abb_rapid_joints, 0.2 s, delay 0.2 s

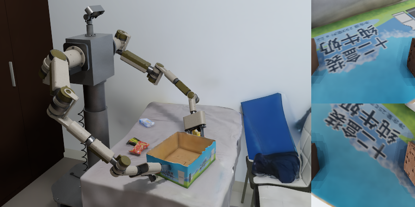R joints -38 42 -53 2 -49 -160, 589 -354 69, 47 81 -34, -80 23 -56, 72. L joints 27 86 -31 63 -36 108, 682 10 76, 30 -61 -73, 84 -19 51, 74. Camera 1032 -1676 937, -32 88 -34, 94 34 0
T_ROB_R: MoveAbsJ [-38.4,42.1,-52.7,2.0,-49.4,-160.0], vmax, fine, tool0;
T_ROB_R: g_MoveTo 72.3;
T_ROB_L: MoveAbsJ [26.6,86.5,-31.2,63.3,-35.6,107.8], vmax, fine, tool0;
T_ROB_L: g_MoveTo 73.7;

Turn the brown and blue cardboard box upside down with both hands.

T_ROB_R: MoveAbsJ [-35.0,37.2,-61.0,-1.9,-46.4,-153.7], vmax, fine, tool0;
T_ROB_R: g_MoveTo 72.2;
T_ROB_L: MoveAbsJ [23.1,83.4,-38.0,67.5,-37.9,99.6], vmax, fine, tool0;
T_ROB_L: g_MoveTo 72.3;
